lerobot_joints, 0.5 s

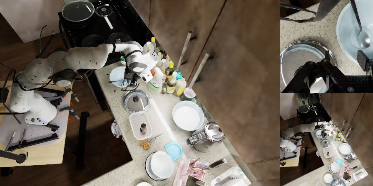R joints 6 45 4 -67 4 87 14, 621 127 71, -45 5 -89, 7 100 2, 56. Camera 620 -546 1185, 5 46 -88, 100 -9 2
{"j1.pos": 6.0, "j2.pos": 44.9, "j3.pos": 4.1, "j4.pos": -67.2, "j5.pos": 4.3, "j6.pos": 87.1, "j7.pos": 13.7, "grip.pos": 63}

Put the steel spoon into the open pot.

{"j1.pos": 12.9, "j2.pos": 41.0, "j3.pos": 6.9, "j4.pos": -73.8, "j5.pos": -4.7, "j6.pos": 86.3, "j7.pos": 2.7, "grip.pos": 63}
